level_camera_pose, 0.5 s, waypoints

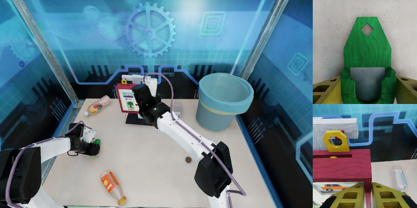R -29 498 546, 8 37 93, 100 1 -8, 7. L -380 789 404, 6 94 35, 98 1 -19, 56. Camera 807, -1 72 69, 100 1 0
R493624387508537593600501492007 L405697351506594535598501481056

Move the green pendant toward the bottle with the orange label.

R493625388508537593600500492000 L408691350506592538598502481014
